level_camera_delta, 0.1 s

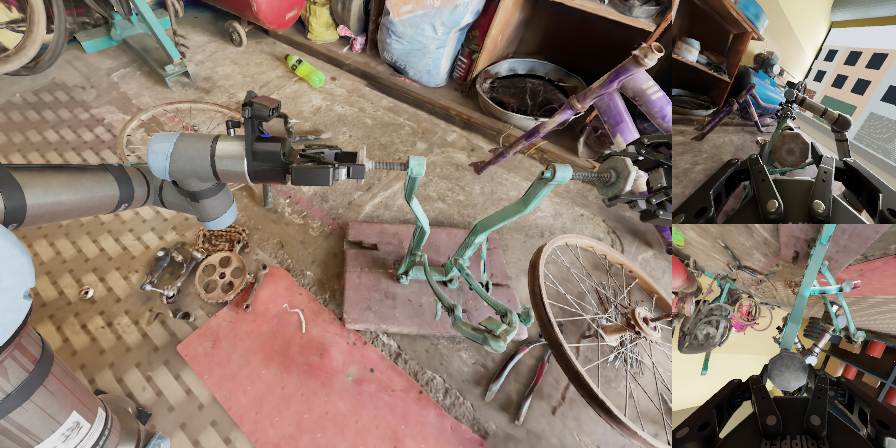R 413 345 323, -100 -1 7, -7 34 -94, 64. L 37 344 351, 100 1 -7, -6 -46 -88, 69. Camera 751, -1 82 57, 100 1 0

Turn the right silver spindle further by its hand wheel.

R500500500437500504460 L500500500436500504500
